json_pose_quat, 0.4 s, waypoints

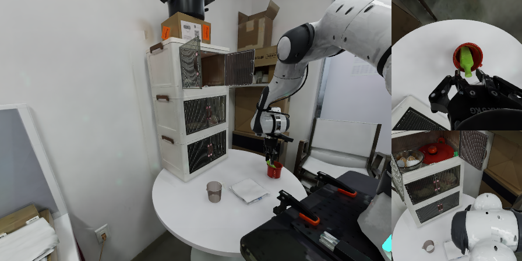R 527 -286 105, -1 -1 -100, -90 43 1, 50. Camera -5 477 594, 86 -42 -30, -46 -89 -6
{"arm": {"position": [0.527, -0.286, 0.105], "rotation": [0.008, 0.533, -0.846, -0.002], "gripper": 0.050}}

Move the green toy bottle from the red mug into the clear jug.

{"arm": {"position": [0.528, -0.284, 0.104], "rotation": [0.004, 0.535, -0.845, 0.001], "gripper": 0.000}}
